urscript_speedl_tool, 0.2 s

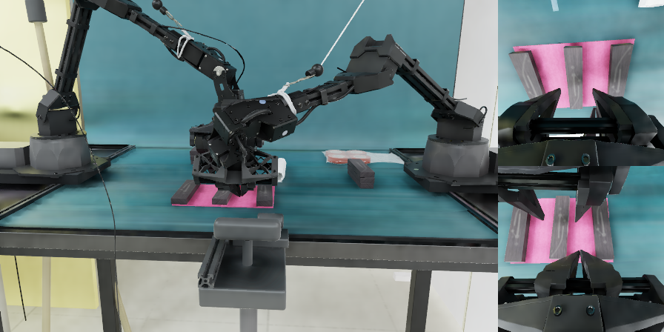R -17 233 760, 6 70 71, 100 0 -9, 0. L -46 217 833, 1 100 0, 99 -2 -14, 54. Camera 265, 0 23 97, 100 0 0

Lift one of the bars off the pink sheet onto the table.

speedl(in_tool([-0.036, 0.000, 0.045, 0.00, 0.00, 0.00]), a=5) # right
rq_move(255) # right
speedl(in_tool([-0.002, 0.001, 0.074, -0.03, 0.01, -0.07]), a=5) # left
rq_move(58) # left
